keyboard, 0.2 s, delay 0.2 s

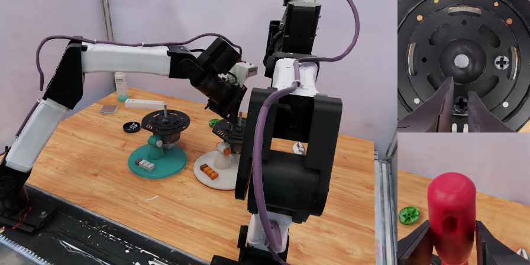R 199 218 736, 8 2 100, 100 2 -8, 28. L 102 411 746, 60 66 44, 60 0 -80, 10. Camera 585, 0 52 85, 100 -1 0

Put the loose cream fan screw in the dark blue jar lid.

R> x28 L> f1 x6
